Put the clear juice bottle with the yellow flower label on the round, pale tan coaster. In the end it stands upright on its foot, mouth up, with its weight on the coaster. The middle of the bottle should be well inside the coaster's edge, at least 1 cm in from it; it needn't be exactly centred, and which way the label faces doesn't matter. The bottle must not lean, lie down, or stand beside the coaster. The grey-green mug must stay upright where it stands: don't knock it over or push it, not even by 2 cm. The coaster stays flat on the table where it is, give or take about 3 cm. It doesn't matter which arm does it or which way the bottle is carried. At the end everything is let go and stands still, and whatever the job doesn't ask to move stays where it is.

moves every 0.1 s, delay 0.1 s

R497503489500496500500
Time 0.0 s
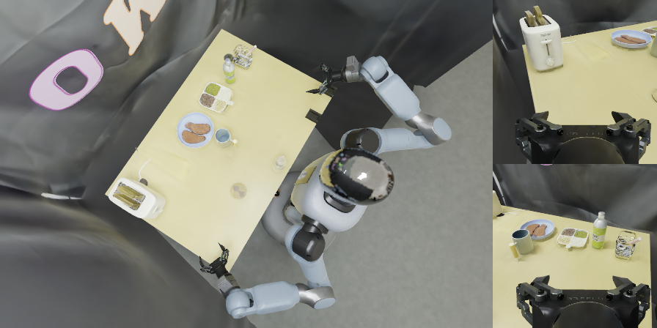C579 R566791409420559513517501599103e685762332 L449828215450559563580503560104e575803175

R495505477500492500500
R494509466500486500500e506475499
R493512461500483500500e506471503
R494518455499479499500
R493519451500475499500
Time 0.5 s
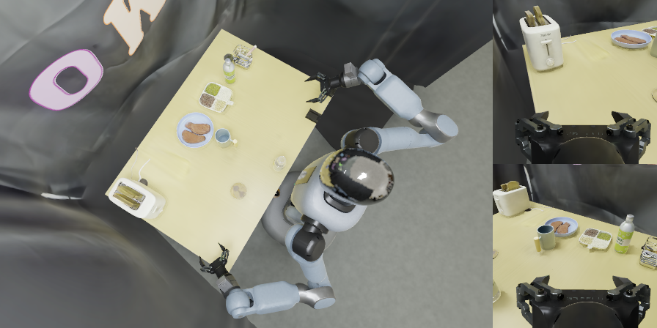C579 R563795394419558496495500600103e686755333 L449828215450559563580503560104e575803175

R493520452500473500500
R493520453499472500500
R493520455499473500500
R493520455500473500500
R492521452500472500500
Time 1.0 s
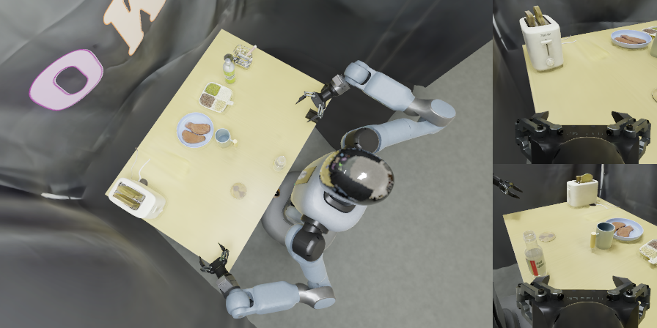C579 R559804370430558458448500586103e683750348 L449828215450559563580503560104e575803175

R490521450499472500500
R489519453499476500500e474484551
R489517457500479500500e471484548
R491514463500485499500
R491510469499491499500
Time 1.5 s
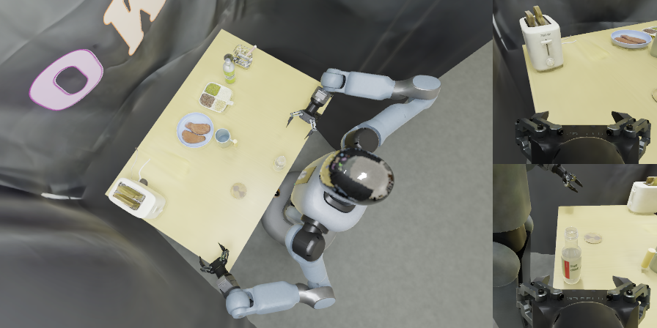C579 R554813347453558433418499557103e672745370 L449828215450559563580503560104e575803175

R491507476500496500500
R492506480
R496503488
R500501495
hold
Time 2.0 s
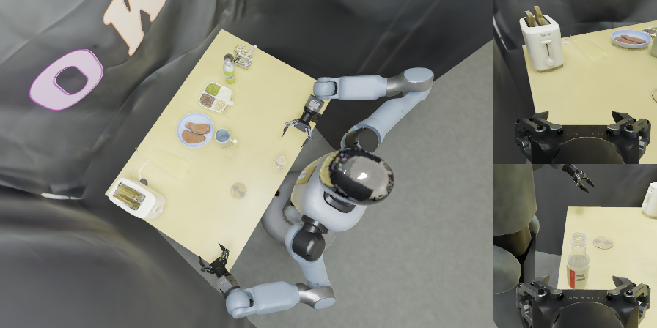C579 R550816338457558430415499552103e666743377 L449828215450559563580503560104e575803175

hold
R496503490
R491505480
R487505471
R486506468
R486506468
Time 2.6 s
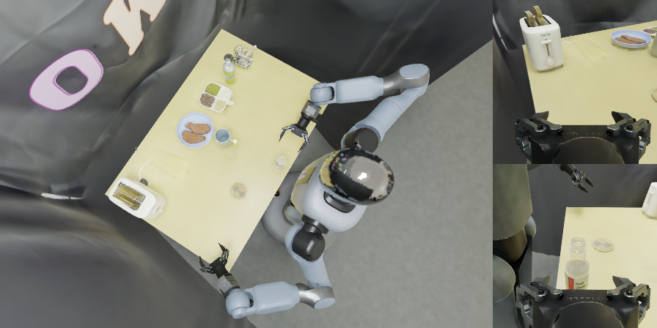C579 R545818331456558431415499553103e662741381 L449828215450559563580503560104e575803175

R486506468
R488504473499499500485
R492503478499499499485
R494502484499499499473
R494501486500499500481
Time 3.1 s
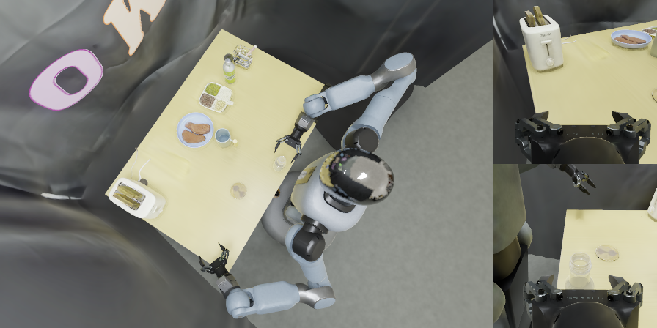C579 R538820318457557430415500552088e650738391 L449828215450559563580503560104e575803175

R497501492500500500460
R501500496500500500460
R501501499500500500460
R500501499500500500460
R500500499500500500464
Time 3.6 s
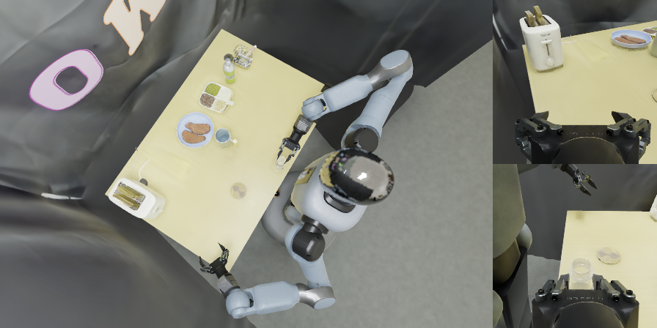C579 R537821316457558430415499552037e647737393 L449828215450559563580503560104e575803175

R501500500499500500464
R501500500499500500464
R500495500
R500490500
R499479500
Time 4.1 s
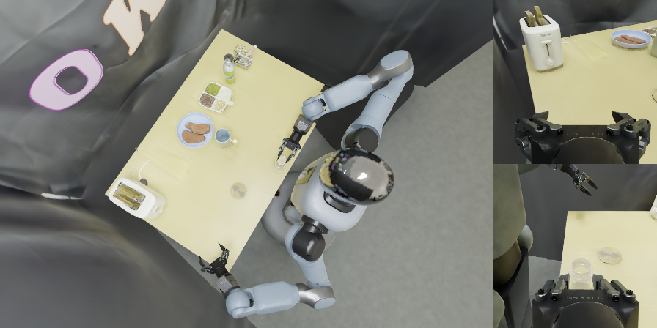C579 R538820316457557430415500552037e648738392 L449828215450559563580503560104e575803175

R498471499
R497469499
R498470499
R498481500
R498492500
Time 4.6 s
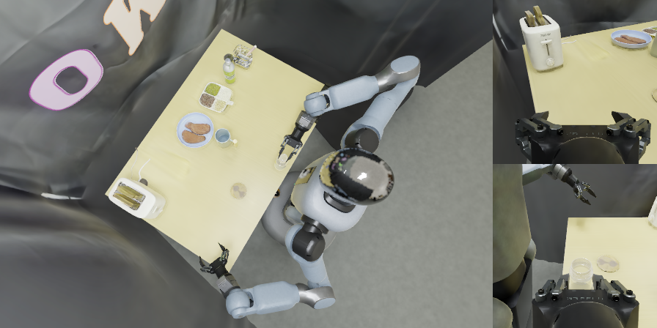C579 R538808316457557430415500552037e653739389 L449828215450559563580503560104e575803175

R499498500
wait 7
R490498493
R480497487
R472498480
R468499478
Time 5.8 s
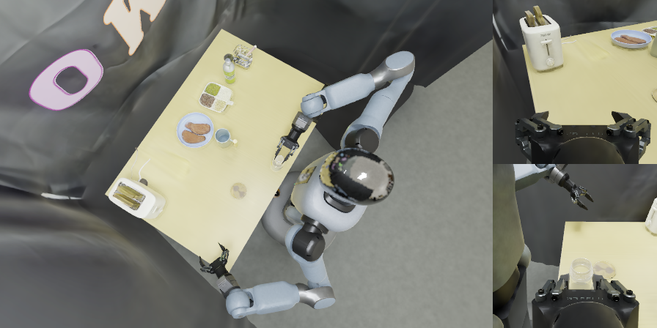C579 R531806312456556430415499553037e644737393 L449828215450559563580503560104e575803175

R461500474
R454501471
R451502468
R450504469
R449507469
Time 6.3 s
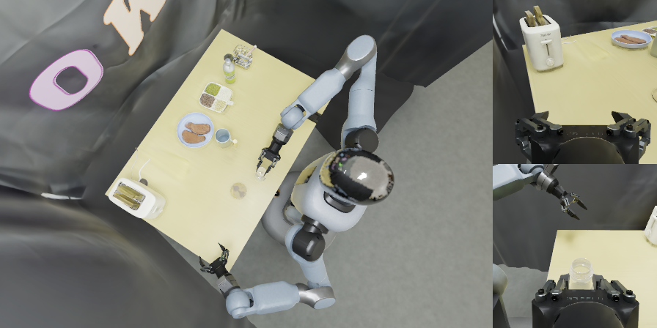C579 R509805297457557430415500552037e606729404 L449828215450559563580503560104e575803175

R448509470
R455512475
R461515479
R472518486
R479519490
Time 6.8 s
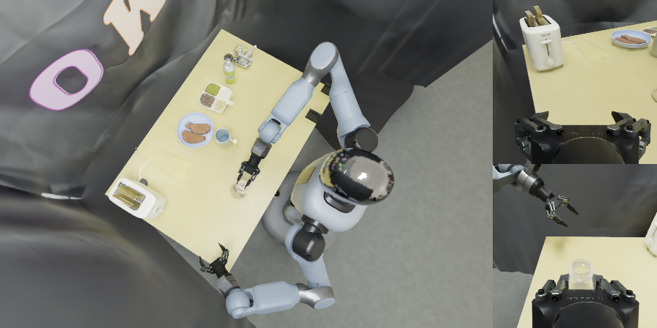C579 R487810284457557430414500552037e573731400 L449828215450559563580503560104e575803175

R488519496
R494518498
R498512500
R499506500
hold
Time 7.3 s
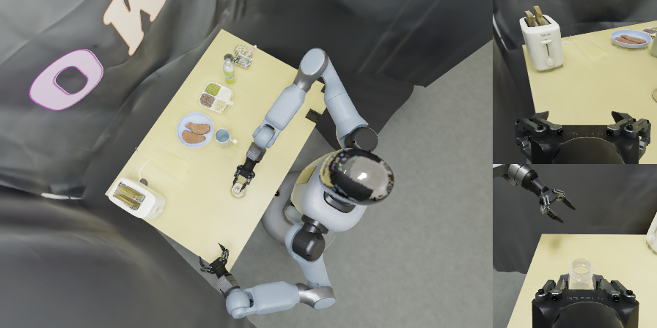C579 R483817281457557430415500552037e566735398 L449828215450559563580503560104e575803175

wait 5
R501502500
R501503500
R501504500
R500504501
R500504501
R500504500
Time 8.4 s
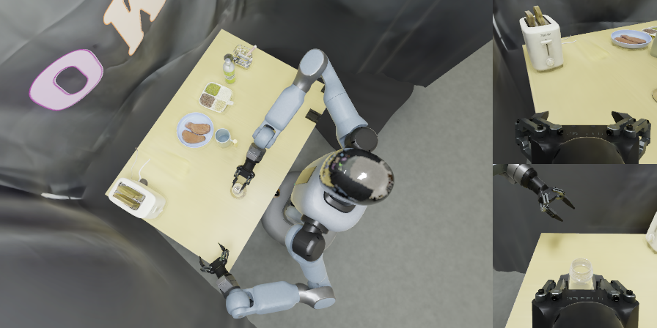C579 R483819282457557430415499552037e566736398 L449828215450559563580503560104e575803175

R500504499
R500504500
R501504501
R500500500
hold
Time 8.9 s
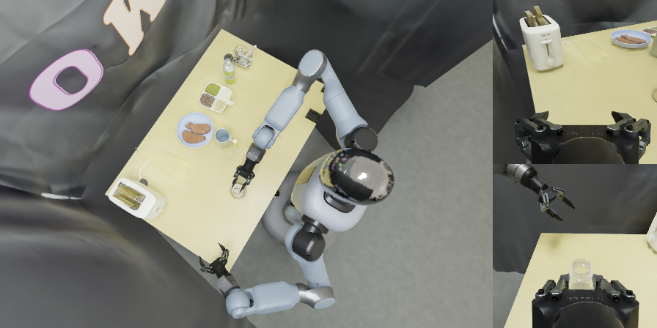C579 R483819281457556430415499552037e566737398 L449828215450559563580503560104e575803175

hold
hold
hold
R500501500500500500536
R500501500500500500536
R500500500500500500532
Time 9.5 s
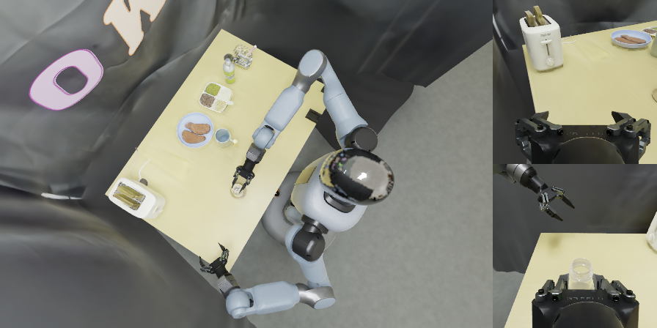C579 R483819281457557430415500552049e565736398 L449828215450559563580503560104e575803175

R500500500500500500514
hold
hold
hold
hold
R505498508500500501531
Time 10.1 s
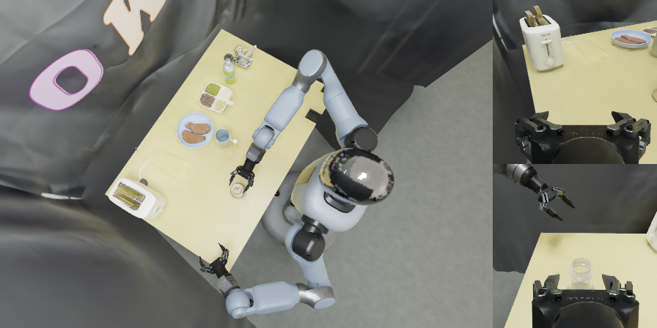C579 R483819281457557430415500552072e566736398 L449828215450559563580503560104e575803175

R510495516500500501531
R515491524500500500522
R517486526500500500506
R516484526
R515483523
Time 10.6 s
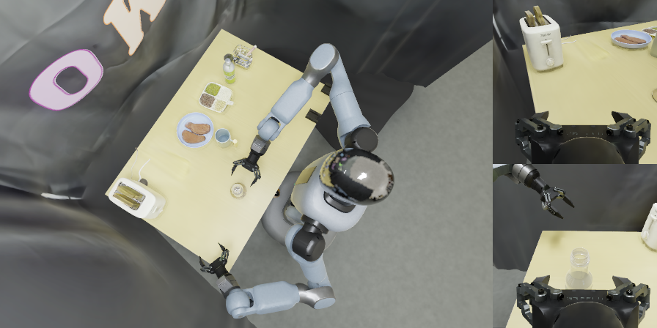C579 R488815291456557430415499552103e577733402 L449828215450559563580503560104e575803175

R512485518
R510486515
R506492508
R502497503
hold
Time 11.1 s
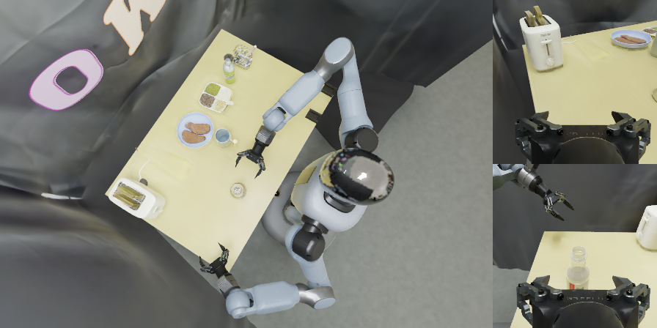C579 R493809298456556430415499552103e589729404 L449828215450559563580503560104e575803175

hold
hold
hold
hold
hold
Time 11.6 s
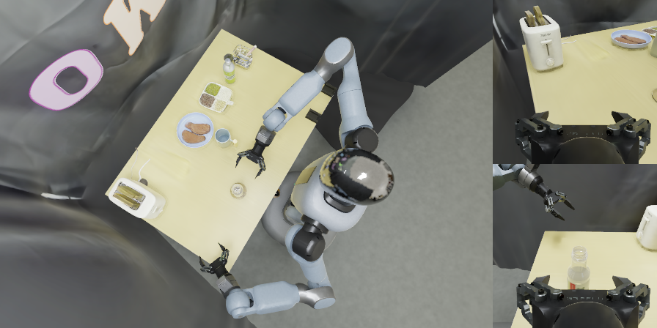C579 R493809298456556430415499552103e589729404 L449828215450559563580503560104e575803175

hold
hold
hold
hold
hold
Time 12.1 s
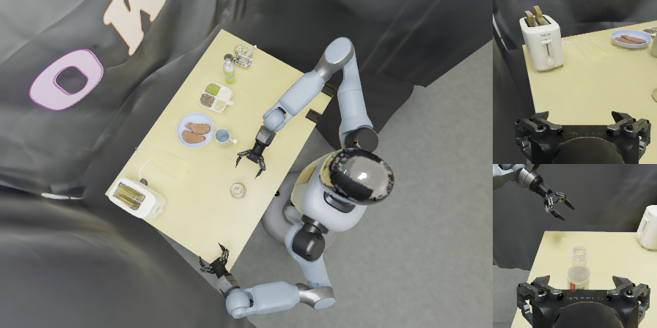C579 R493809298456556430415499552103e589729404 L449828215450559563580503560104e575803175

hold
hold
hold
hold
hold
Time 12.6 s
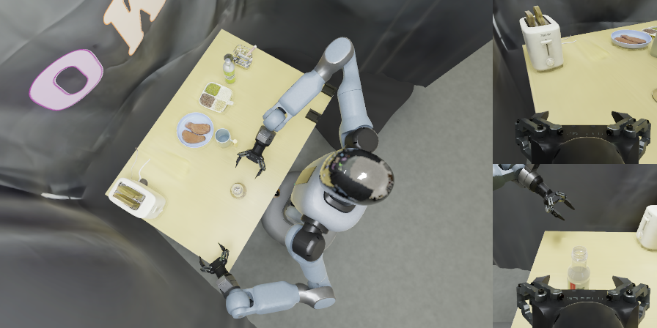C579 R493809298456556430415499552103e589729404 L449828215450559563580503560104e575803175

done
